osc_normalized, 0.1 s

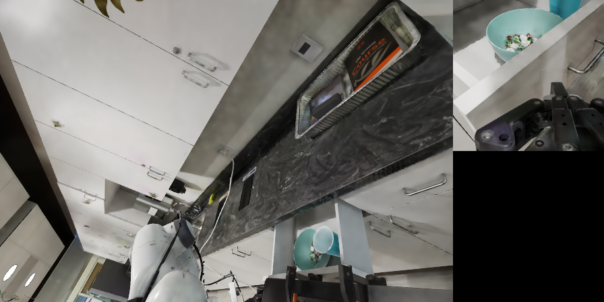R 179 335 -78, 64 -60 -48, -69 -72 -3, 0. Camera 70 -543 529, 57 80 -20, 25 -40 -88

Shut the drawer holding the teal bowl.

[0.002, -0.001, 0.003, 0.000, 0.000, 0.000, 1.00]
